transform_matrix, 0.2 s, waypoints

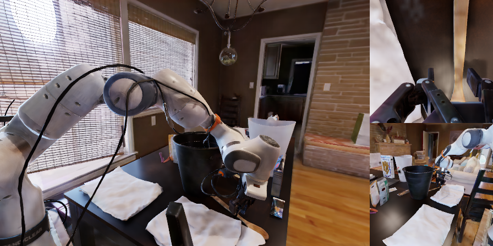R 608 -318 33, 4 27 -96, 97 -23 -2, 49. Camera 7 -598 541, 70 68 -22, 70 -72 1
matrix: 0.222 0.974 0.044 0.608 0.935 -0.226 0.272 -0.318 0.275 -0.020 -0.961 0.033; gripper: 0.049

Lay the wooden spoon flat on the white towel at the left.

matrix: 0.241 0.968 0.061 0.620 0.934 -0.249 0.257 -0.322 0.264 -0.005 -0.965 0.013; gripper: 0.048
